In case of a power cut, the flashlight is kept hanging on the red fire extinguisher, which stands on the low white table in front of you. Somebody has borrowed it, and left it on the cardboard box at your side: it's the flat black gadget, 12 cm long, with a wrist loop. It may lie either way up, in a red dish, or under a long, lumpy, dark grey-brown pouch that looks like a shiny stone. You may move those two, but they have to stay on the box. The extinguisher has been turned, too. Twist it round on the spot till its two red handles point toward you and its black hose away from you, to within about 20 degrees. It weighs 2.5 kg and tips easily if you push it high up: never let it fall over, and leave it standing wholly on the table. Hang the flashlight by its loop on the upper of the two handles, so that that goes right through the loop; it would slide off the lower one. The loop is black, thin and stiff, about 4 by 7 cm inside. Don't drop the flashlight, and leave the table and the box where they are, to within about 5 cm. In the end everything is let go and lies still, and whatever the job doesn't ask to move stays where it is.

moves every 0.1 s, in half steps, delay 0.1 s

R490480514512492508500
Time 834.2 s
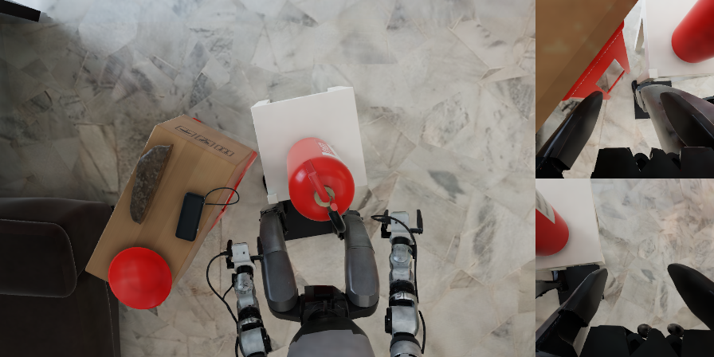C603 R583800162522581554594468509078e566722117 L466810134491586550599502513078e477728098

R481462529524486515500
R465432549533480521500
R456418555537478523500
R455400549537478523500
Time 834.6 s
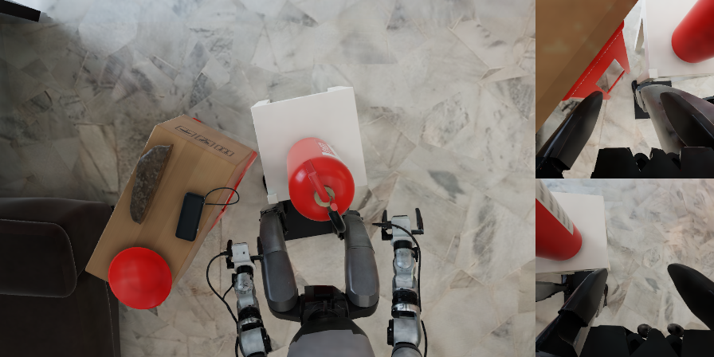C603 R580794164511576564596474514078e568722108 L466810134491586550599502513078e477728098

R453390547537480523500
R449376543537480523500
R447370539535480523500
R443366534535480523500
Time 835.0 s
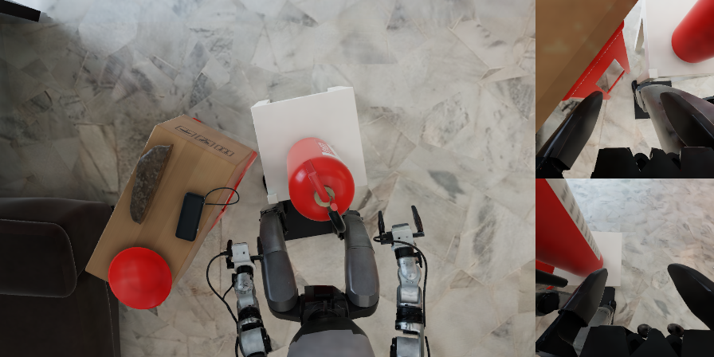C603 R571774170490560580596485524078e571721097 L466810134491586550599502513078e477728098

R441366530533480521500
R437368524531482521500
R437370520527482519500
R433372518525482519500
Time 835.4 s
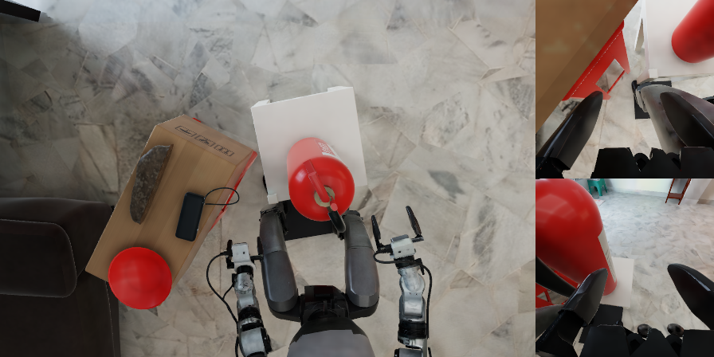C603 R562755174477545586595490531078e572720092 L466810134491586550599502513078e477728098

R430374516523482519500
R418386512520482517500
R408396509516482516500
R410422507510484512500
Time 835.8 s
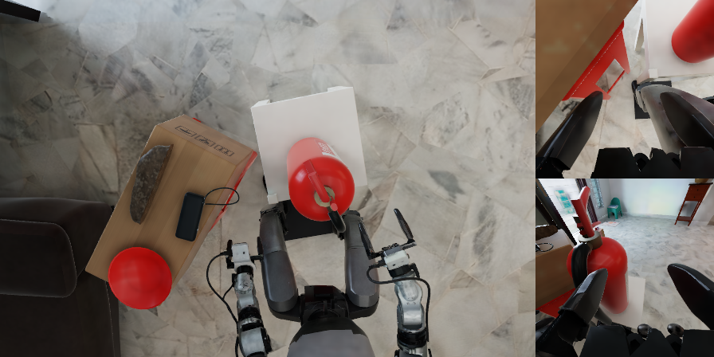C603 R548735178463531588591495540078e572720092 L466810134491586550599502513078e477728098

R416446504504484510500
R426464502500486506500
R446474500500490504500
R454490501498494502500
